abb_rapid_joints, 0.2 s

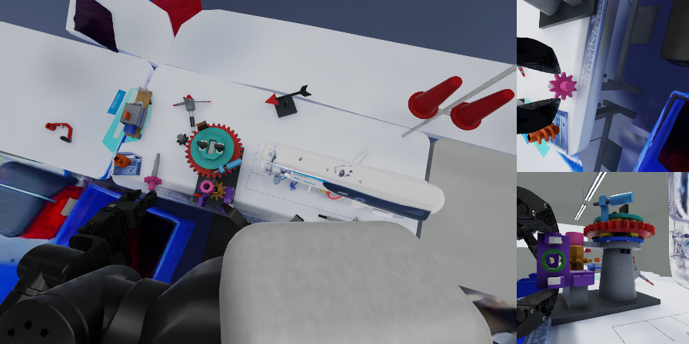R joints 19 -20 51 -98 -80 4 24, 179 172 94, 48 88 0, 1 0 -100, 77. L joints -101 152 -141 -142 -119 -32 -17, 158 427 72, 52 12 -85, -22 98 0, 36. Camera 149 58 863, 20 5 -98, 24 -97 0
T_ROB_R: MoveAbsJ [19.2,-20.2,51.2,-97.5,-80.2,4.1,24.5], vmax, fine, tool0;
T_ROB_R: g_MoveTo 76.9;
T_ROB_L: MoveAbsJ [-100.7,152.1,-141.2,-141.9,-118.5,-32.0,-17.5], vmax, fine, tool0;
T_ROB_L: g_MoveTo 36.2;

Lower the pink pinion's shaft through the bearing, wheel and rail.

T_ROB_R: MoveAbsJ [19.0,-19.3,51.5,-96.9,-80.1,4.1,24.2], vmax, fine, tool0;
T_ROB_R: g_MoveTo 62.8;
T_ROB_L: g_MoveTo 37.3;
